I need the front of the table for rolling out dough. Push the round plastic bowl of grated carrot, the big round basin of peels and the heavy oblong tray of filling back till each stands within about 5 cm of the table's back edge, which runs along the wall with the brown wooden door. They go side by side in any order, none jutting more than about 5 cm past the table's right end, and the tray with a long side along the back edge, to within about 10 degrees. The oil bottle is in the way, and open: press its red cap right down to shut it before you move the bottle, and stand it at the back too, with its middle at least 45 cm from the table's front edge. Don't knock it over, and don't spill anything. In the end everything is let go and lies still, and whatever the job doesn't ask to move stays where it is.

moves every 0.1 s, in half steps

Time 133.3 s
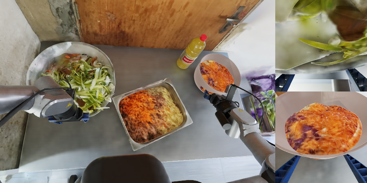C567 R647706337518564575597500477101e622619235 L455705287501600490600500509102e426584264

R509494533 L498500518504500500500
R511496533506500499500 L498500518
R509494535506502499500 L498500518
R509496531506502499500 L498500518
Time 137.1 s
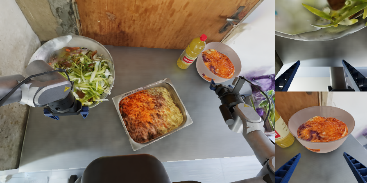C567 R650691346521552583596502474101e622618233 L456688288502599484600500509102e420581259

R497454506506510505500e501480490
R494448505508510505500e501476490
R490444505506510505500e501472490
R480444502503510506500e499468490
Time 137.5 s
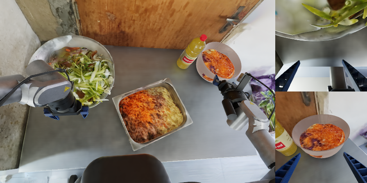C567 R649680347526549583594508466101e623613231 L456688288502599484600500509102e420581259

R468444503501510508500e497464492
R454454498497506506500e494462495
R438458495493504507500e492458497
R423472489485500507500e490458501
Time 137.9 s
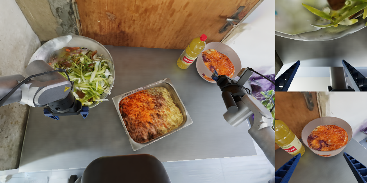C567 R639672346527554580591511461101e622606231 L456688288502599484600500509102e420581259

R403482484481496506500e490460505
R386490476477490506500e487460509
R369500464473484506500e483456515
R358512449467482505500e476448522
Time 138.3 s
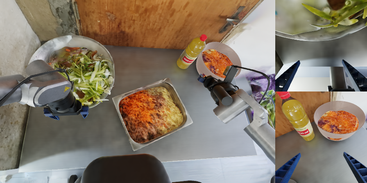C567 R620672340522567571593508463101e620601232 L456688288502599484600500509102e420581259

R341520432461476505500e469436531
R316530402452466502500e460424541
R293540368440456501500e452412548
R289544335432448498500e443404553
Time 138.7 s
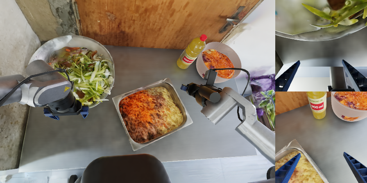C567 R594680326510584553597504475101e619601236 L456688288502599484600500509102e420581259

R302542306428442494500e437398555
R363522350449454492500e442400541
R384518333447452489500e440404539
R399514319443450489500e443414537
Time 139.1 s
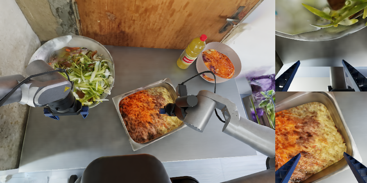C567 R569686295502598519600497505101e614595243 L456688288502599484600500509102e420581259

R429504345455456492500e451436532
R453504365460464493500e462454525
R469500377464466493500e466462523
R481494394470470495500e472472518
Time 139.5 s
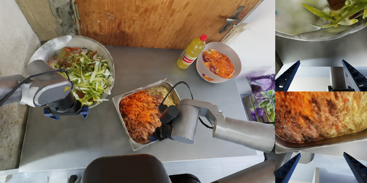C567 R560687269505600494596497529101e609590249 L456688288502599484600500509102e420581259

R489492415476476496500e479480512
R495494439482482496500e483484511
R499496466490490497500e489490507
R499498486e494492501
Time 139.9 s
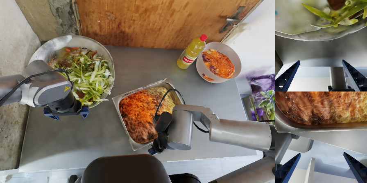C567 R558686256509598482591500541101e606589251 L456688288502599484600500509102e420581259

R501498494
hold
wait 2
R500510500
R498524502
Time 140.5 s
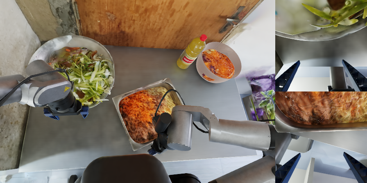C567 R558686256509598482591499541101e606589252 L456688288502599484600500509102e420581259

R498530498
R500528498e505530516
R500528498e507536517
R496530498496500502500
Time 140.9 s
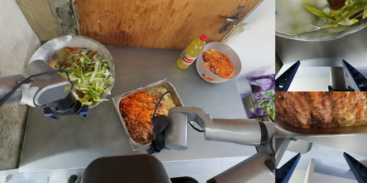C567 R558693257509598482591500541101e606594256 L456688288502599484600500509102e420581259

R498530498
R500528500
R498528500e505536514
R498530502e507544515
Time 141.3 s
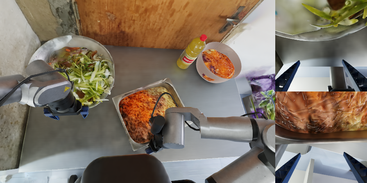C567 R557699258509598482591500542101e605598259 L456688288502599484600500509102e420581259

R496532500
R496528500
R491520509
R488514517498504500500e499530514
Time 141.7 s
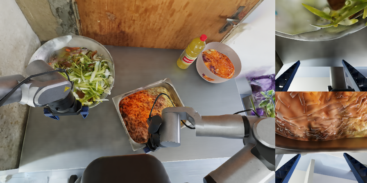C567 R556703259509598481591500541101e604603262 L456688288502599484600500509102e420581259

R486510521e501532512
R482506519500506502500
R480502520502508502500
R480502520502510500500
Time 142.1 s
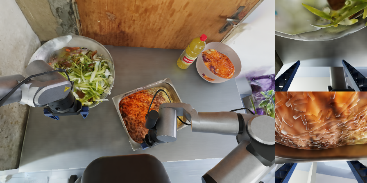C567 R553704262508598480593500537101e603607264 L456688288502599484600500509102e420581259

R482502521502508500500
R482500525504508502500
R478498526504512502500
R473500530506516503500
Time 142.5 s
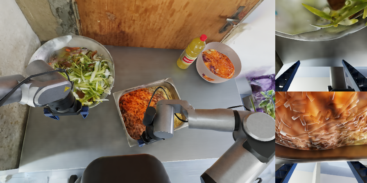C567 R550704265506598480595501530101e601607267 L456688288502599484600500509102e420581259

R475500530506514503500
R477498530506512501500
R475498530506514501500
R475498532506514503500e491514511
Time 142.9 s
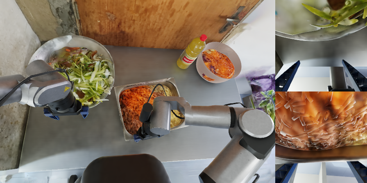C567 R545704269504598482598500521101e598608269 L456688288502599484600500509102e420581259

R477500530504514502500e493514509
R479502528504514500500
R481500530504514500500
R479500532504516500500
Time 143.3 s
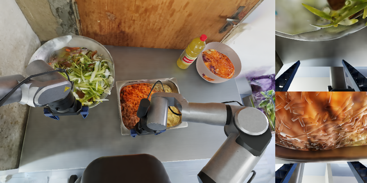C567 R541705273502598482599500511101e597609271 L456688288502599484600500509102e420581259

R481498532506514501500
R487498533506510501500
R491500537506508501500
R492500541506508501500
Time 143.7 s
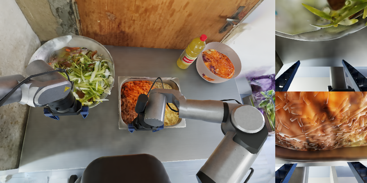C567 R539705278501599484600500504101e595610272 L456688288502599484600500509102e420581259

R493498540506508501500
R497498538508504501500
R501498540508502501500
R500498542508500501500
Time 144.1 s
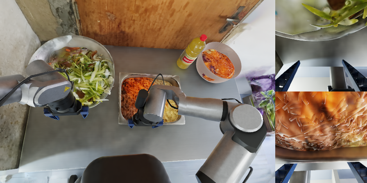C567 R539705283500599486600500502101e594610273 L456688288502599484600500509102e420581259

R500498542508500501500e502510500
R499498536508500501500e502512500
R497500532506502503500
R499500530
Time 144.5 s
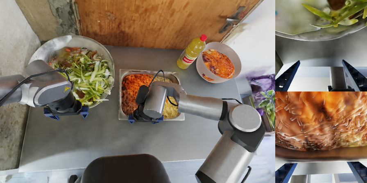C567 R539705288500599489600500502101e594611273 L456688288502599484600500509102e420581259

R499500530506500501500
R498500528506500501500
R498498524
R498498522
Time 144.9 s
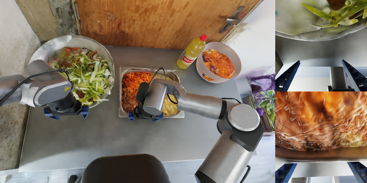C567 R539705291500600490600500502101e593612274 L456688288502599484600500509102e420581259

R498498520506500501500
R498498522
R498498522
R498498522
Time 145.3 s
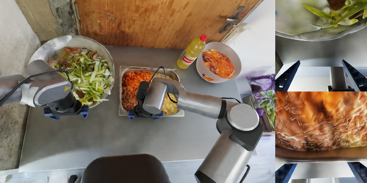C567 R539705293500600491600500502101e593612274 L456688288502599484600500509102e420581259

R498498520
R498498520
R498498518506500501500
R496496518
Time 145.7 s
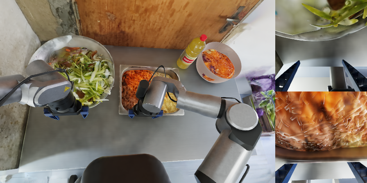C567 R539705295500600492600500502101e592612274 L456688288502599484600500509102e420581259

R496496518
R498496520
R498496520
R498498520
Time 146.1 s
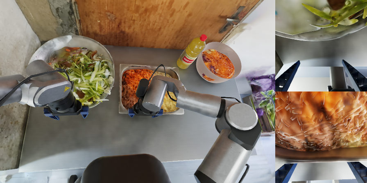C567 R539705296500600492600500502101e592612274 L456688288502599484600500509102e420581259

R496498518
R496498518506500503500
R498496518
R499496516
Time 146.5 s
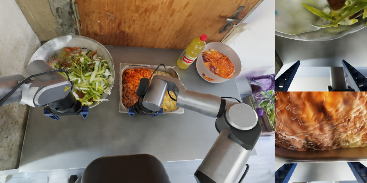C567 R539705297500600493600500502101e592612274 L456688288502599484600500509102e420581259

R499498514
R497498512
R497498512
R499498512
R499498512
R497498512
R497498512
R499498512
R498498524506500501500
R499498536508500501500
R500496544508500501500
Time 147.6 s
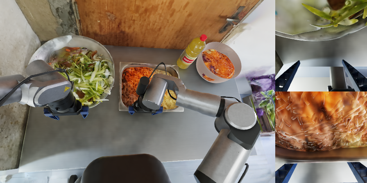C567 R539705299500600495600500502101e592612275 L456688288502599484600500509102e420581259

R499496538508500501500
R499496538508500501500
R499496538508500501500
R498494544508500501500
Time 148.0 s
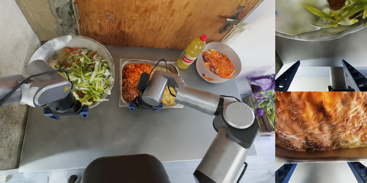C567 R539705306500600498600500502101e590613276 L456688288502599484600500509102e420581259

R499494538508500501500
R497494538508500501500
R499496538508500501500
R498494542508500501500
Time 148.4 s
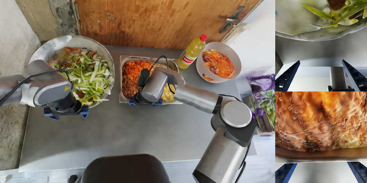C567 R539705311500600501600500502101e589613276 L456688288502599484600500509102e420581259

R499494536508500501500
R499494538508500503500e498510502
R499494540508500503500e498512504
R498496542508500501500
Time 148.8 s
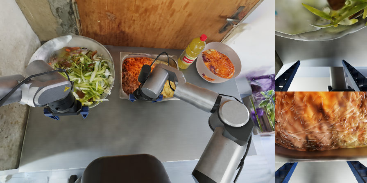C567 R539705317500600504600500502101e588615277 L456688288502599484600500509102e420581259

R499496532506500501500
R499496534508500501500
R499496538508500501500
R500496542508500501500
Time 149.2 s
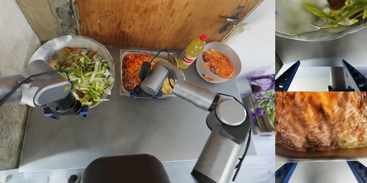C567 R540705322500600507600500503101e586615278 L456688288502599484600500509102e420581259

R499496536508500501500
R499496534508500501500
R499496536508498501500
R498494542508498501500
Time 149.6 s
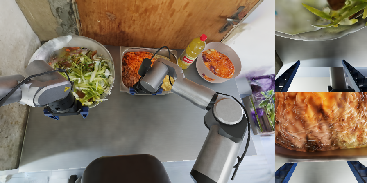C567 R540705327500599510600500503100e585616279 L456688288502599484600500509102e420581259

R499494536506500501500
R499494536508500503500
R499494538508500503500
R498494542508500501500
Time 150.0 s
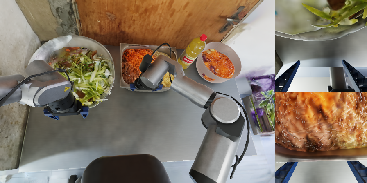C567 R540705333500599513600500503101e583617280 L456688288502599484600500509102e420581259

R499494534506500501500
R499494534508500501500e494512503
R499494538508500501500e492514503
R499494538508500503500
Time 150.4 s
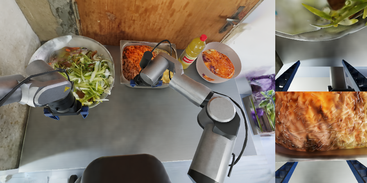C567 R540704339500599516600500504100e581619281 L456688288502599484600500509102e420581259

R499496532506500501500
R500496526
R498496522
R499472494498500502500
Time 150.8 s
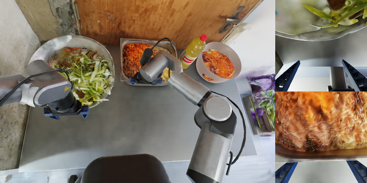C567 R540704341500599517600499504100e579619281 L456688288502599484600500509102e420581259

R501450470492500501500
R502424456490500501500
R500410454494500499500
R500402456496500500500
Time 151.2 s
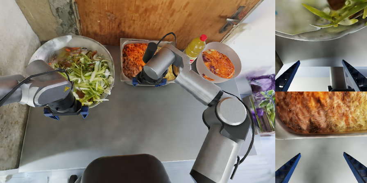C567 R541689332500599510600499503100e583612279 L456688288502599484600500509102e420581259

R500402452494498501500
R500440474e515486489
R498480498e506504499
R498504498
